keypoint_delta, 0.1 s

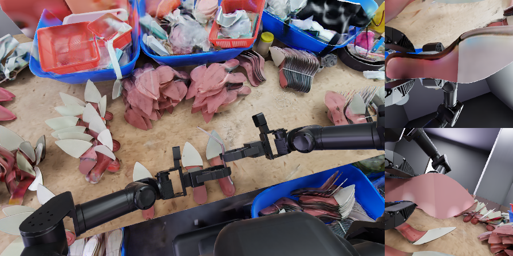R 109 697 204, -96 3 -27, -8 93 37, 49. L 121 714 163, 97 0 23, 9 -92 -38, 51. Camera 856, -1 91 42, 100 1 0

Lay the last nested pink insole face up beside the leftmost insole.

R500500500499514505501487495 L500500500498514505501487494
